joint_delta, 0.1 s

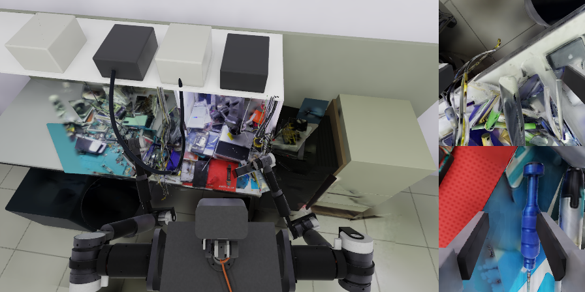R joints 126 -92 -112 -88 11 101 4, 512 -123 28, 33 13 -94, 37 -93 1, 35. L joints -115 -108 85 -106 24 129 -125, 464 423 76, -2 0 -100, 66 75 -1, 82. Camera -85 6 1244, 53 0 -84, 1 -100 0

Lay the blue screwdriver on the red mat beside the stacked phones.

R506496503508502511500499 L503498501499500498499500
